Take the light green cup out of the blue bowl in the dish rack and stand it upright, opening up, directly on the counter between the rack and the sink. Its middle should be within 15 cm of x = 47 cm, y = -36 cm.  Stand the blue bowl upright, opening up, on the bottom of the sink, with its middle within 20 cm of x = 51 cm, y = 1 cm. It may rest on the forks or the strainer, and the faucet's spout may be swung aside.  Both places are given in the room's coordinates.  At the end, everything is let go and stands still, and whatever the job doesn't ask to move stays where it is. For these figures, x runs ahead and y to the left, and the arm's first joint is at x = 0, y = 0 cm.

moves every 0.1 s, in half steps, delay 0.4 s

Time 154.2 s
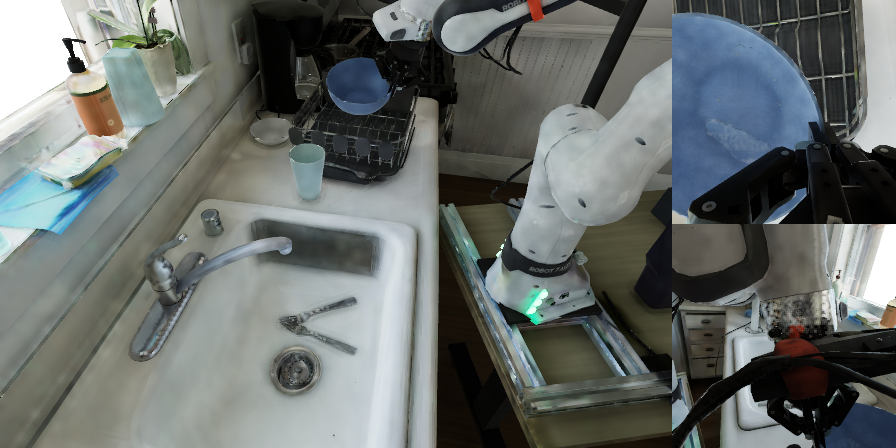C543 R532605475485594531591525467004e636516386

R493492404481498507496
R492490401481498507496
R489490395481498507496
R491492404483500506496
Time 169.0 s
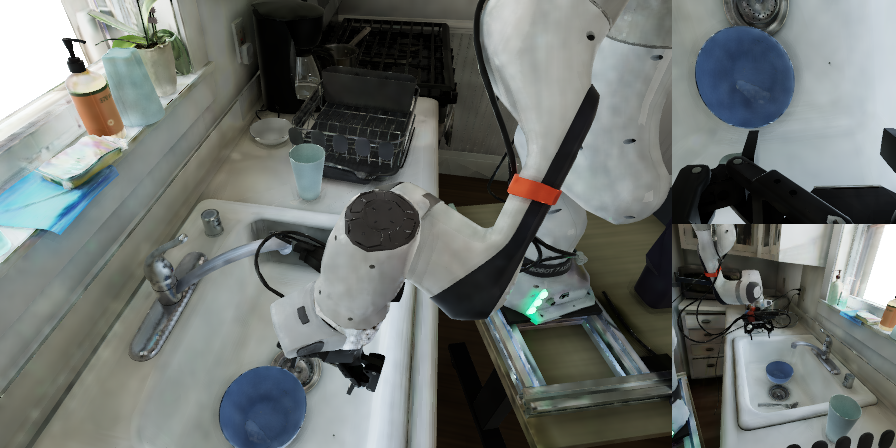C543 R494645317481598504592519465088e580510369

hold
hold
hold
hold
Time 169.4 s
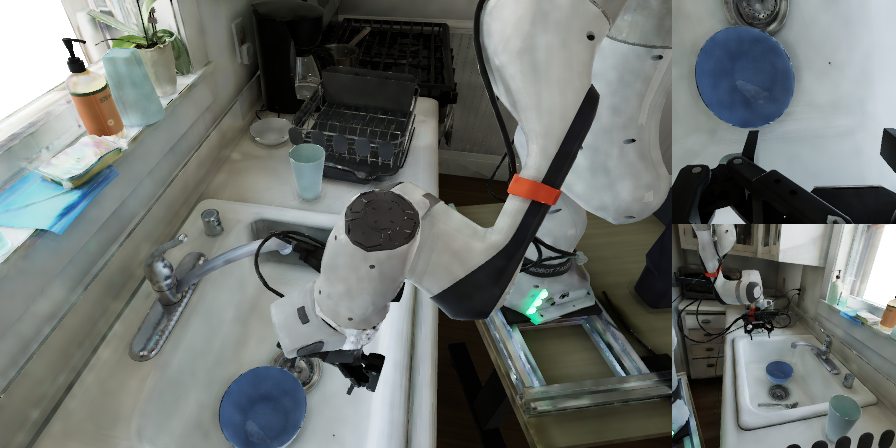C543 R494645317481598504592519465088e580510369

done
